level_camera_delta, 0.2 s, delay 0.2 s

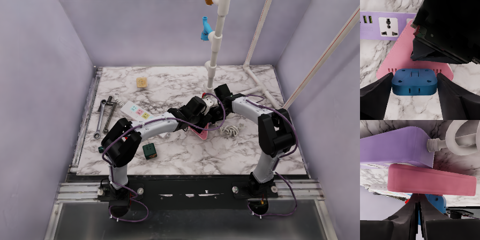R 121 887 505, -39 91 14, 32 28 -91, 0. L 89 860 482, 47 73 50, 72 1 -69, 65. Camera 952, 0 87 50, 100 0 0

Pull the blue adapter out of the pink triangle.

R512525489493500492500 L501460500502500498459
